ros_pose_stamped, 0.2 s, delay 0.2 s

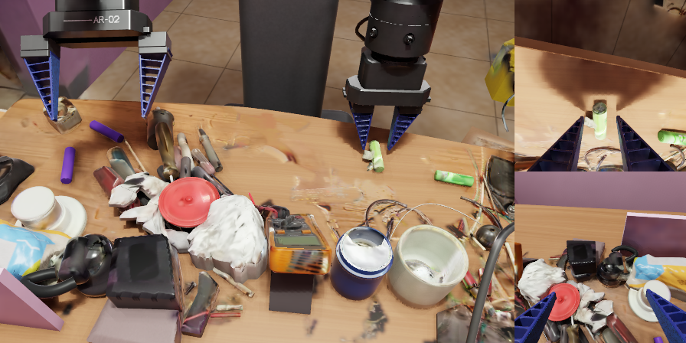R 345 -222 184, 82 11 -56, 14 -99 0, 103. L 208 144 22, 21 1 -98, -7 100 0, 40. Camera 674 4 501, -63 -8 -78, -11 99 -1
right_pose: {position: {x: 0.3450, y: -0.2220, z: 0.1837}, orientation: {x: -0.880, y: -0.060, z: -0.469, w: 0.033}}
right_gripper: {position: 0.1034}
left_pose: {position: {x: 0.2079, y: 0.1439, z: 0.0219}, orientation: {x: -0.037, y: 0.994, z: 0.002, w: 0.105}}
left_gripper: {position: 0.0398}

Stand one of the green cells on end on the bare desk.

left_pose: {position: {x: 0.2062, y: 0.1434, z: 0.0136}, orientation: {x: -0.037, y: 0.994, z: 0.002, w: 0.104}}
left_gripper: {position: 0.0399}
